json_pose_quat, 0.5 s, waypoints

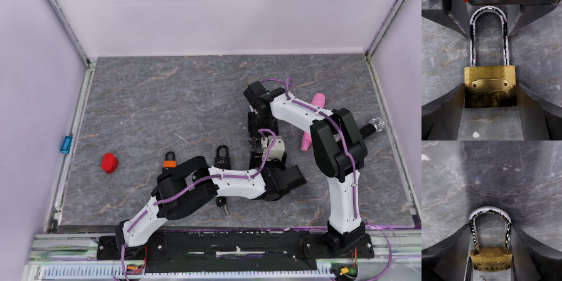R 342 -107 15, 15 1 -99, -1 -100 -1, 46. L 261 -108 20, 85 0 -53, -3 -100 -4, 58. Camera -160 37 979, 47 3 -88, 0 -100 -3
{"right": {"position": [0.342, -0.107, 0.015], "rotation": [0.005, -0.997, 0.005, -0.073], "gripper": 0.046}, "left": {"position": [0.261, -0.108, 0.020], "rotation": [0.011, -0.874, 0.021, -0.485], "gripper": 0.058}}

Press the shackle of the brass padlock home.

{"right": {"position": [0.327, -0.107, 0.019], "rotation": [0.034, -0.999, 0.008, -0.042], "gripper": 0.029}, "left": {"position": [0.266, -0.108, 0.021], "rotation": [0.009, -0.872, 0.014, -0.488], "gripper": 0.040}}
